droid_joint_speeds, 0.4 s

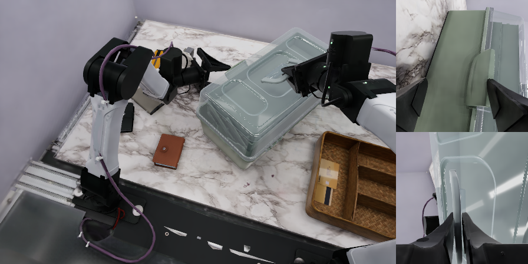R joints 26 89 72 -14 3 71, 413 -77 224, 78 33 -52, -32 -51 -80, 9. L joints -8 127 59 55 39 -85, 481 111 74, 67 -72 -18, 16 -9 98, 79. Camera -119 0 714, 49 16 -85, 30 -95 -1

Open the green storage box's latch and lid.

[0.00, 0.00, 0.00, 0.00, 0.00, 0.00, 1.00, 0.02, -0.03, 0.03, -0.04, 0.02, 0.00, 0.27]
